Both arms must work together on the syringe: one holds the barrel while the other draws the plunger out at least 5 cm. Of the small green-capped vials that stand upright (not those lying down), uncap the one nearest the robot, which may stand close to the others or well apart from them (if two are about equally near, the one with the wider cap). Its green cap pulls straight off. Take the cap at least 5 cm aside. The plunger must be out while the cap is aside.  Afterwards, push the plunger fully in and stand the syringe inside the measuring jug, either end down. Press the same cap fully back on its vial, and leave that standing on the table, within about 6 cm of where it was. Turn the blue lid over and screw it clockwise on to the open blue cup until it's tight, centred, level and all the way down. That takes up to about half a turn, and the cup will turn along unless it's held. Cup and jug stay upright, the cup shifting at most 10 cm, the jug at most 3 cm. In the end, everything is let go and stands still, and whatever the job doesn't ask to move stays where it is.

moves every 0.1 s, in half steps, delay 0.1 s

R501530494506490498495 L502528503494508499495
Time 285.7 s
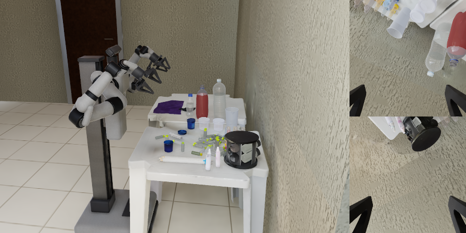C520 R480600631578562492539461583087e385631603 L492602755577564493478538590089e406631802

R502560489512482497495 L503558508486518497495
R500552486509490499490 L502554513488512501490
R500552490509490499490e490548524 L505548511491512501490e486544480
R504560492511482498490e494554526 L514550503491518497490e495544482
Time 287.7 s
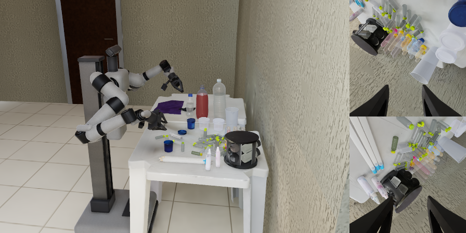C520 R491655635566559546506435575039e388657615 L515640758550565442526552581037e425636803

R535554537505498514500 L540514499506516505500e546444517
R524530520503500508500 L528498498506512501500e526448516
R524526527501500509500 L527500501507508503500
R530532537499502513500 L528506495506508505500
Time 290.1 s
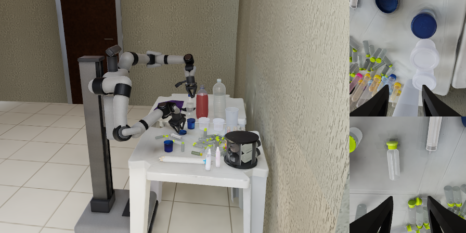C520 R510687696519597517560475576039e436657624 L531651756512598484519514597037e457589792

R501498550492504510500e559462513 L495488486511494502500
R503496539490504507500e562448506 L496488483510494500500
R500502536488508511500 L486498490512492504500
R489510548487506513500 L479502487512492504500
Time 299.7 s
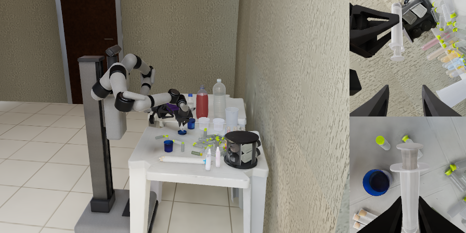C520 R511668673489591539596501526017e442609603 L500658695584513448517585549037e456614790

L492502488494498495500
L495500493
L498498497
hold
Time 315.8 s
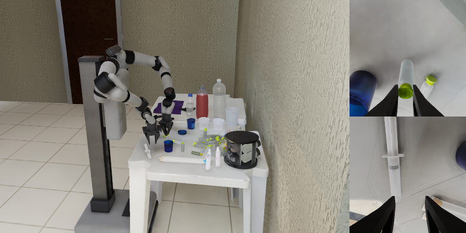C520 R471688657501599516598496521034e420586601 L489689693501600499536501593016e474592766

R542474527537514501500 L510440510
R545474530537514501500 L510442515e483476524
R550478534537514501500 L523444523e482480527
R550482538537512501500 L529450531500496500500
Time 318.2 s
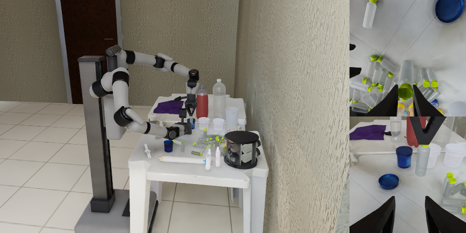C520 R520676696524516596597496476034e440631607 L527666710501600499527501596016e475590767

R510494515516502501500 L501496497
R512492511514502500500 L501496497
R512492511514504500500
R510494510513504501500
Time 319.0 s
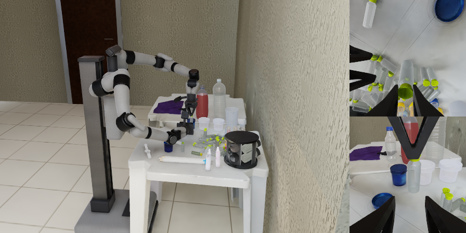C520 R523675700527502596596499473034e441638612 L528666710501600499527500596016e475590767

hold
hold
hold
hold
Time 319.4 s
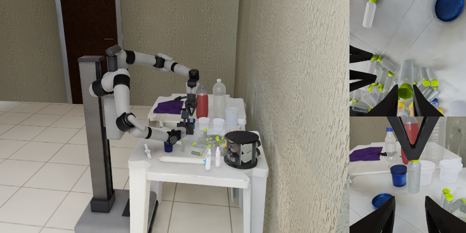C520 R524675700527502596596499473034e441638612 L528666710501600499527500596016e475590767

hold
hold
R510498518
R517498532
R515496529
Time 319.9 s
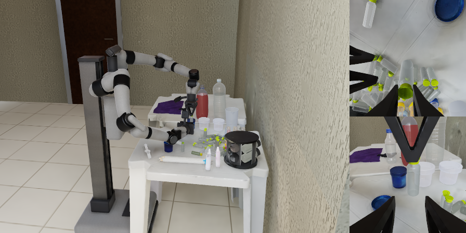C520 R525674703527500596596500473034e442639613 L528666710501600499527500596016e475590767

R512498525
R514500524
R513502523
R510498522
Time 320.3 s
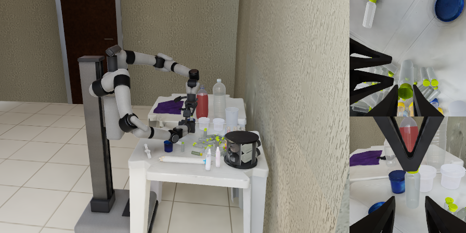C520 R526673707527500596596500473034e444641616 L528666710501600499527500596016e475590767

R508502516
R507504514
R507502514
R507502517e502512511
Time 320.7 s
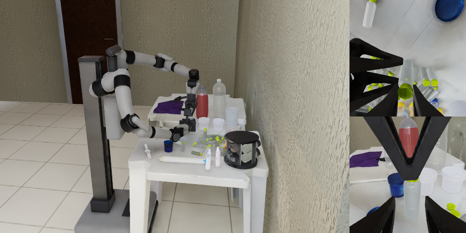C520 R527673710527499596596500473034e445642618 L528666710501600499527500596016e475590767

R507502517e502512511
R504502509
R499506506
R499506503
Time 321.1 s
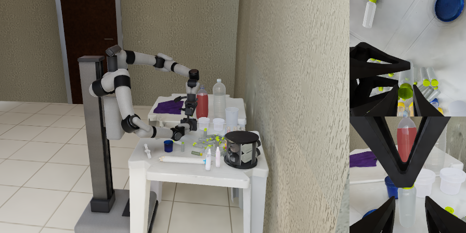C520 R529673711527500596596499473034e446643619 L528666710501600499527500596016e475590767

R499506503
R498504504
R498504504
hold
R498502501500500500495
R498500501500500500495
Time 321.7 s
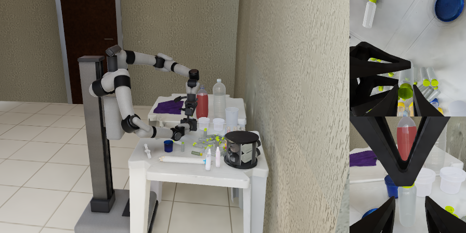C520 R529673711527501596596499473034e446643619 L528666710501600499527500596016e475590767

R498502501500500500490
R498502501500500500490
R498500501501500502490
R500500500501500502490
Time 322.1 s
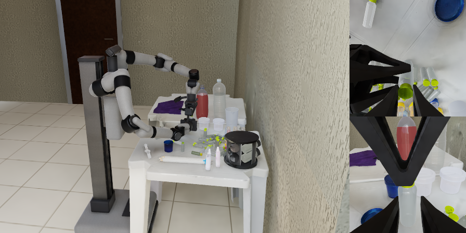C520 R529674712527501596596499473022e446643619 L528666710501600499527500596016e475590767

R502502499500500500490
R502500499500500500491
R500498500502500499492
R500498500500500500495
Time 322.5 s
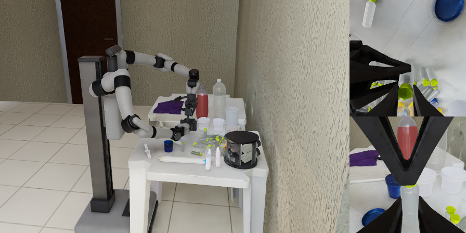C520 R529674712527501596596499473017e446644619 L528666710501600499527500596016e475590767

R500498500500500500505
hold
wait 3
L498488501
L498474501
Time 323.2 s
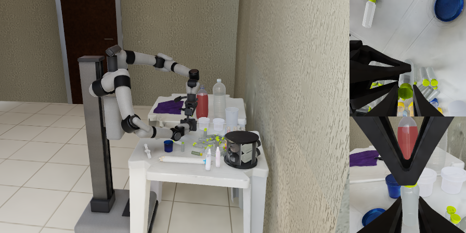C520 R529674712527501596596499473017e446644619 L528666710501600499527500596016e475590767

L505466514
L511464527
L520480544
L523492552
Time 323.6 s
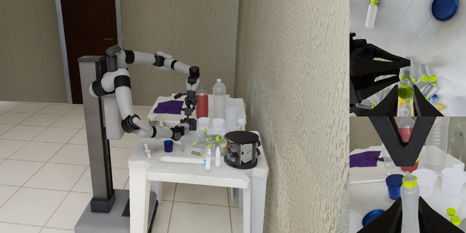C520 R529673712527500596596499473017e446644619 L528660713500600499529501596016e474588767

L519500545
L513504537
L513504533
L511500527
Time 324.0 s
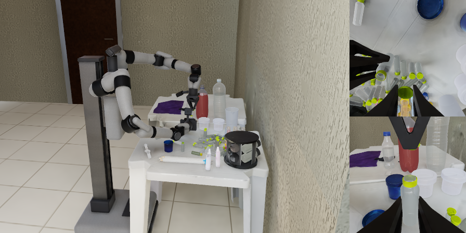C520 R529673712527500596596499473017e446644619 L531660719501600499529501596016e474588769

L509500523
L509502523e500512510
L509502523e500512510
L508504526
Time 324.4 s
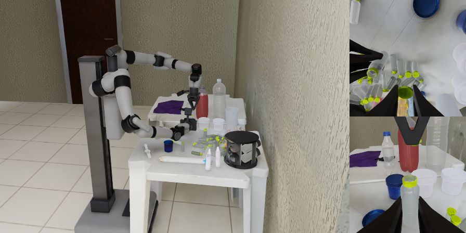C520 R529673712527500596596499473017e446644619 L533659722501600498528502596016e474589770

L506504523
L506502515
L505500511
L504500509
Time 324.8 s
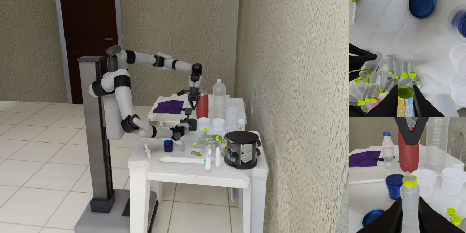C520 R529673712527500596596499473017e446644619 L533660724500600498528502596016e474590770

L504500509
L504500509
L503500508
L503500505
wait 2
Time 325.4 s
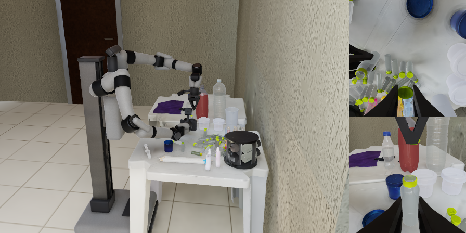C520 R529673712527500596596499473017e446644619 L533660725501600499527501596016e474590771

hold
hold
L488502472
L477502445
L470504428
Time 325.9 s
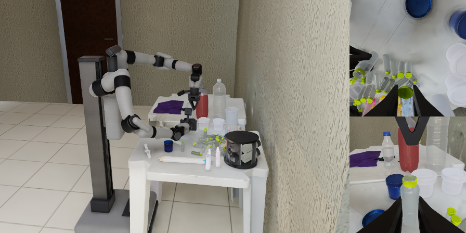C520 R529673712527500596596499473017e446644619 L532661722500600500526500596016e474589770

L475498428
L481498443
L486514466
L492522481
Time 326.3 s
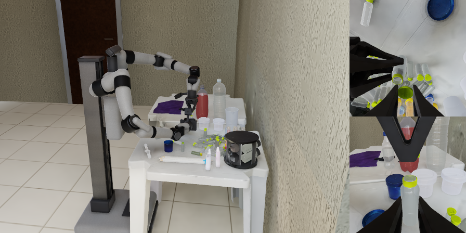C520 R529673712527500596596499473017e446644619 L528661712501600499527500596016e475590768

L495522489e505526504
L495524493e506526505
L498520494
L498518497
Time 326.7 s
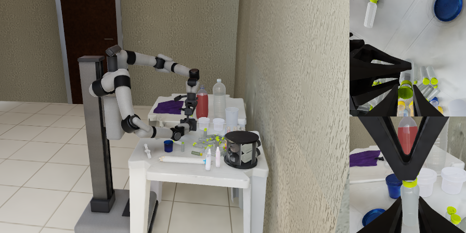C520 R529673712527501596596499473017e446644619 L528665710501600499528500596016e475593768

L499518498
L499518498
L499520498
L500516500
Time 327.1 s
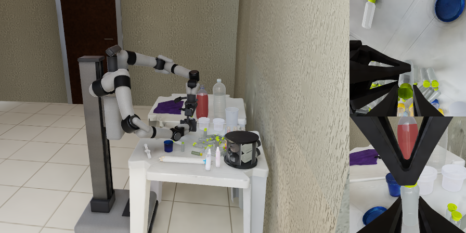C520 R528675712527502596596501473017e446644619 L528668710501600499528501596016e476594768

L500510500
L499508498
R501496502 L499506498
R501496502 L500506500
L499506498
R501496502 L497506499
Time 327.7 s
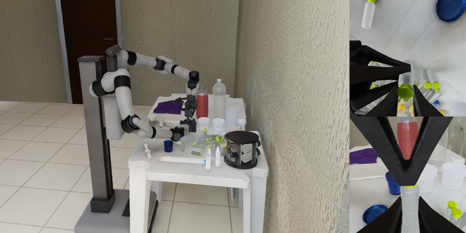C520 R528676712527503596596501473017e446644619 L528668710501600499528501596016e476595768

R501496502 L498504501
R501494502 L498504501
R501494502 L498504501
R501494502
R501494502
R501494502
R501496502
R501496502 L498506501
R501496502 L498510501
R501496502 L498510501
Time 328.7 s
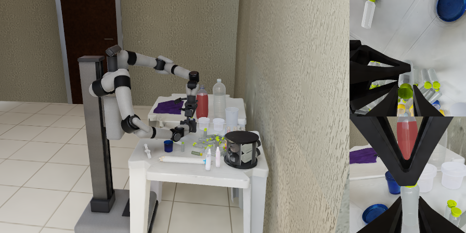C520 R529676711528503596596501472017e446644619 L528669710501600499528501596016e476595768

R501494502 L498508501
R501494502 L498506501
R501494502 L498506501
R501494502 L498506501
R501494502 L498506501
R501494502 L498506501
R501494502 L498506501
R500494500 L498506501
R500496500 L498506501
R500496500 L498506501
R501494502 L498506501
R500496500 L498506501
L497506502
L497506502
L497506502
L497506502
L497506502
L497510502
L497514502
L497514502
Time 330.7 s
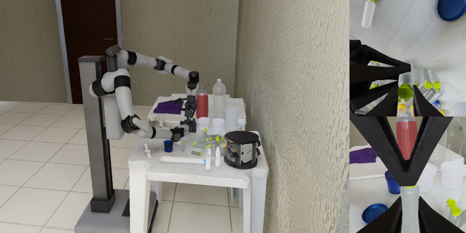C520 R529676711528503596596501472017e446644619 L528669710502600499528501596016e476595768

L497514502
L498512504
L498512504
L498512504
L498512504
L497512502
L498512504
L498512504
L498512504
L498512504
L496512505
L498512504
R499498503500500500521 L496504505
R499498503500500500521 L496494505
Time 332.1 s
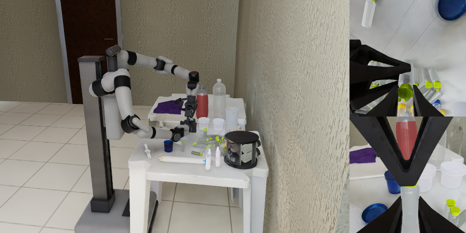C520 R529674712528500596596500472022e445643619 L528669710502600499528501596016e476595768

R491514470497500502515 L497494502
R485558421488504511500 L502488499
R487552431490506510500 L501490497
R473556439478502510500 L502490499
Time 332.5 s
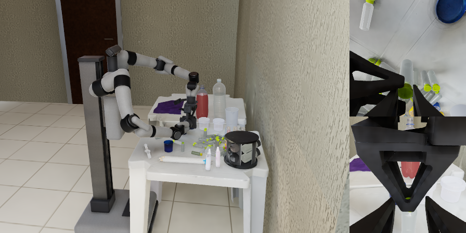C520 R528670706526499596596496474034e444640615 L527670710501600500528500596016e476595768

R453550445468496510500 L502490499
R460550448471498510500 L502490499
R467558440465500509500e470458460 L476496492
R450562445458498509500e467450459 L450504491500502500500
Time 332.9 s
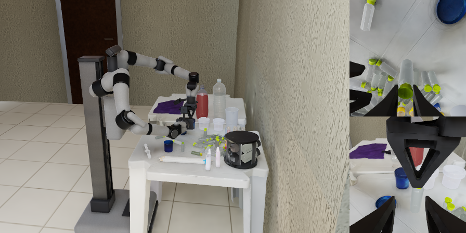C520 R521670700522511597597494478034e440632608 L526670710501600499527500596016e475595770

R445556448457496508500 L429510492500506500500
R458554439460500508500 L431510494500506500500
R467552445464500508500 L437508497e480506535
R462550448464500508500 L437508492497504499500e482512534
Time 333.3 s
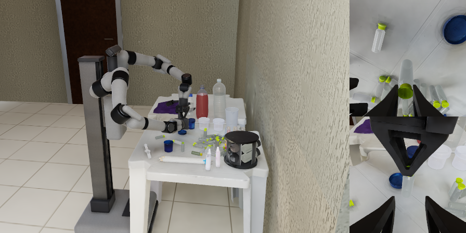C520 R512672695517531594598490486034e436622602 L512672707500600500532500595016e471594775

R460550445461500507500 L433514495500504500500
R463548445466500506500 L438518498500506500500
R463546438463500506500 L446530496
R453550435456498506500 L451542495
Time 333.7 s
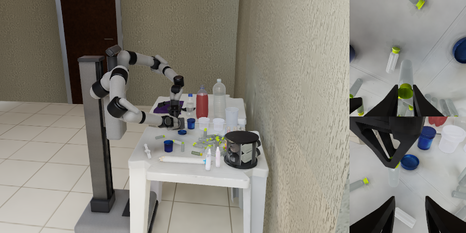C520 R505675689513548587599488492034e433613600 L500675706501600500534500594016e469596779

R467544445466500506500 L462534494500502500500
R468540442467502505500e473472489 L473534492e500534507
R453546435458500507500e468466488 L483540490e502544506
R443546427453498505500 L474552491
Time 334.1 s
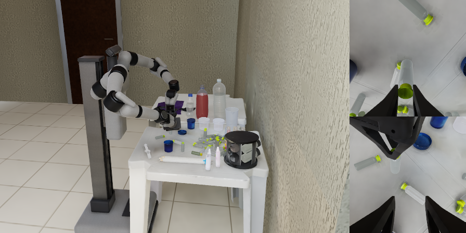C520 R497677684509565575599487500034e429605598 L494683704501600499535500594016e468600781

R447546422453498505500 L474552494
R445540423453498505500 L487534492
R448538424452498504500 L495522489
R448536424453498503500 L500516493
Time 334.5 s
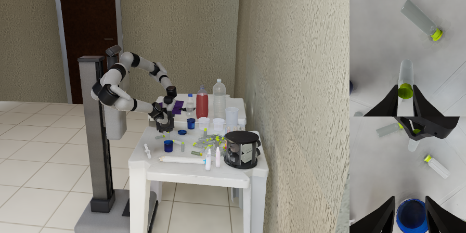C520 R486681675504583555599489510034e424598597 L490691704500600501535499594016e468606781

R448534424453498503500 L501518494
R447532422453498503500 L501512497
R449530426456500503500 L501504494
R469526441471504503500 L501502494
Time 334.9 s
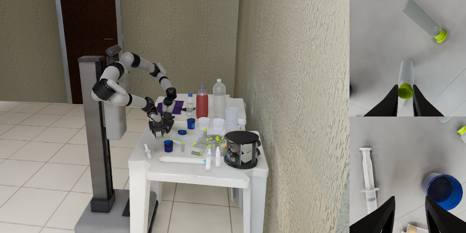C520 R476684666501595531598493520034e420592598 L490693704501600500535499594016e468608781

R473524446474504501500e495474511 L501502494
R471524443470502501500e496472512 L502500496
R478518443470502499500 L501502497
R496512452478504496500
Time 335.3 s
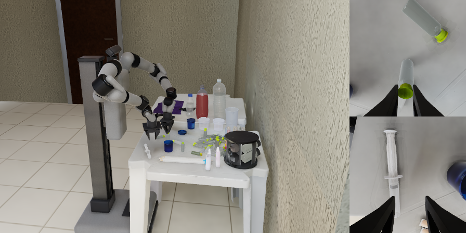C520 R471685661501599517597495523034e419588599 L490693704501600500535500594016e468608781

R480520456481504501500
R479520459482504502500
R483518458482506502500e505482511
R488516462484506501500e508480512
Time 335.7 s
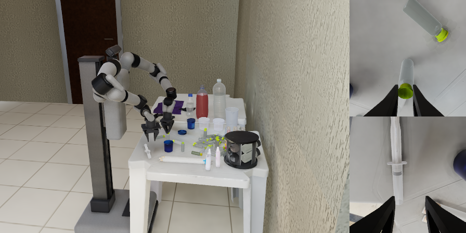C520 R466686659499599510597499526034e419586600 L490693704501600500535500594016e468608781

R496512462483504497500
R501512456482506495500
R487516460486506500500
R492514464488506501500
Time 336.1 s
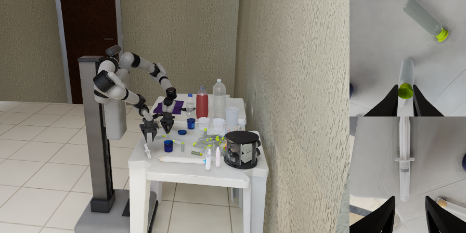C520 R465687657500600504596499527034e420584602 L490693704501600500535500593016e468608781

R496514466490506500500e501492504
R499514470493508500500e502494503
R501512470493508500500
R504512466492508498500
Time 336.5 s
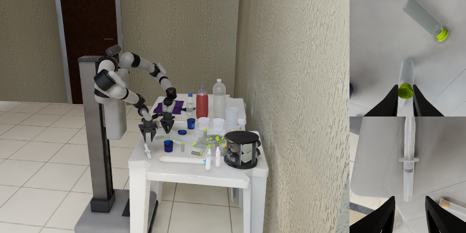C520 R464687657499600503596500528034e420583602 L490693704501600500535500594016e468608781

R501512470493508500500
R500510478494506499500
R500506486
R497504492
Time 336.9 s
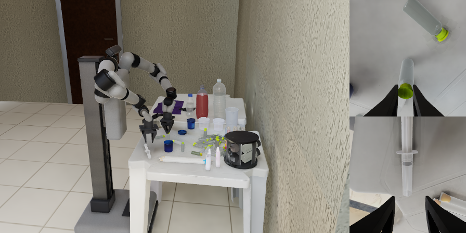C520 R464688655500600501597500525034e420583602 L490693704501600500535500594016e468608781

R499502496
hold
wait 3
R499526498 L499500498500500500517
R498550494500502500500 L499500498500500500517
